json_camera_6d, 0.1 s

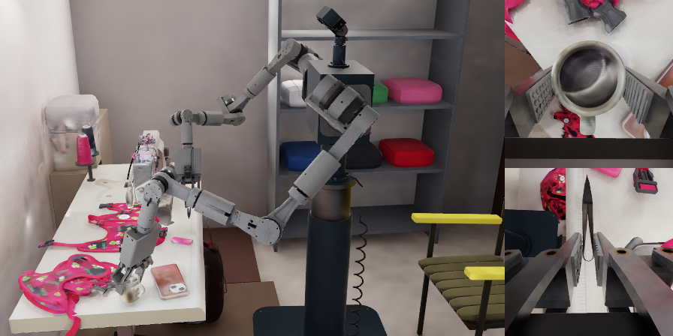R -227 126 1909, 5 99 -17, -100 3 -9, 12. L -333 314 1440, -31 81 50, 52 -30 80, 59. Base. Camera 846, 0 -94 -34
{"right": {"position": [-0.227, 0.126, 1.909], "rotation": [0.082, -0.169, -0.982, -0.996, 0.031, -0.089], "gripper": 0.012}, "left": {"position": [-0.333, 0.314, 1.440], "rotation": [-0.800, -0.503, 0.328, 0.517, -0.300, 0.802], "gripper": 0.059}, "base": [0.000, 0.000, 0.000]}

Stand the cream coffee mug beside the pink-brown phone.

{"right": {"position": [-0.227, 0.126, 1.909], "rotation": [0.083, -0.168, -0.982, -0.995, 0.031, -0.090], "gripper": 0.007}, "left": {"position": [-0.334, 0.304, 1.437], "rotation": [-0.799, -0.503, 0.328, 0.517, -0.299, 0.802], "gripper": 0.050}, "base": [0.000, 0.000, 0.000]}
